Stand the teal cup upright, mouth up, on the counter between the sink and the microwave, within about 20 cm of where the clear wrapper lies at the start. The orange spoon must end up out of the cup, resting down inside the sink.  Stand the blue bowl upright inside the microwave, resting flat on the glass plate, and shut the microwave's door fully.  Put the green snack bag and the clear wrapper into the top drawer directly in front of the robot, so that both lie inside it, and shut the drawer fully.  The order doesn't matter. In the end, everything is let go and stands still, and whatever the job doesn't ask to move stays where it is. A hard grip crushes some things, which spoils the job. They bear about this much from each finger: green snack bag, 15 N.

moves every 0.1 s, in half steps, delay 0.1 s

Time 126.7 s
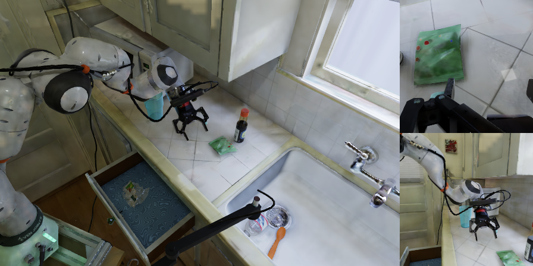C545 R504695435543569442414512450088e408594391

R578490493488498505500
R567490497491500504500
R555486499493500505500
R546484499494502503500
R537484499495504504500
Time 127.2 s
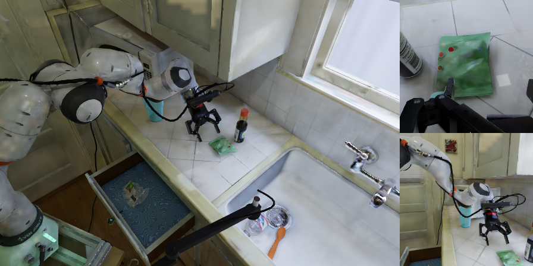C545 R515696435541569441416504447088e414603393

R530484498496504503500
R526484498496504503500
R524484497497504501500
R522484496497506501500
R518484496497506501500
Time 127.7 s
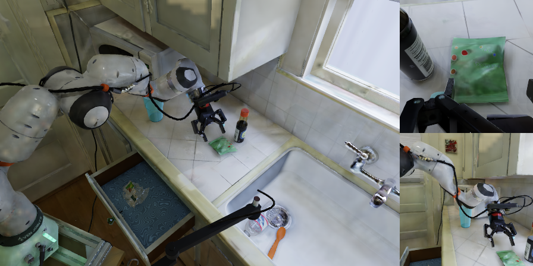C545 R520697436540570440416501445088e416609394

R513482496497506501500
R507482495498506499500
R504480493498506499500
R502478492499506497500
R500478491499506497500
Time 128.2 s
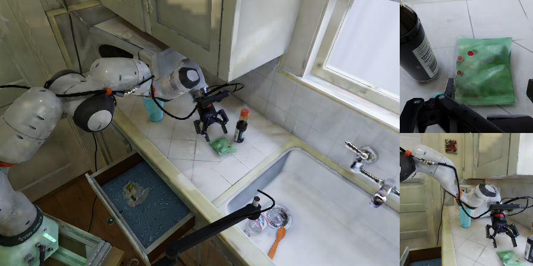C545 R522697436539570440416499446088e417612394

R501480494499506497500
R498486495
R499492497
hold
hold
